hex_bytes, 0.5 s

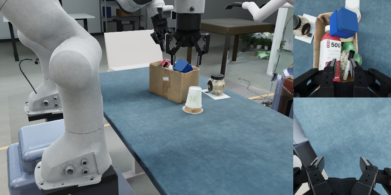R 126 224 830, 0 100 0, 100 0 2, 68. L 96 272 1302, 26 94 -22, -78 6 -63, 27. Camera 518, 0 38 92, 100 -1 0

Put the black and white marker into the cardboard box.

80080080080080080032BA0A71B63079A577803B03
